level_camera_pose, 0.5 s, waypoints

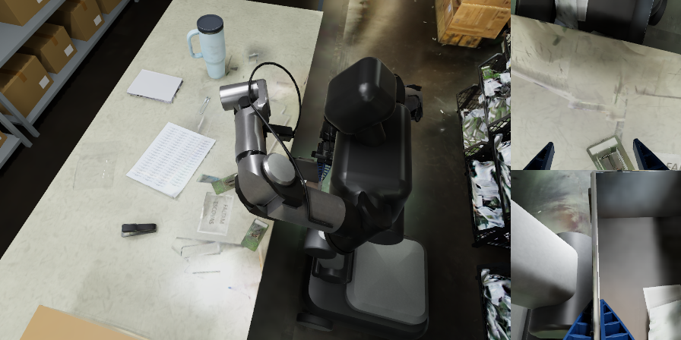R 268 1113 633, -18 63 -76, -97 1 23, 3. L 15 879 590, 17 99 0, 1 0 -100, 59. Camera 1021, 0 86 52, 100 0 0
R567778408482563424403501523003 L504720398517599500501500400059

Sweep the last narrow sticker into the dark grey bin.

R582779436483563424403502524000 L504720398517599500501500400060
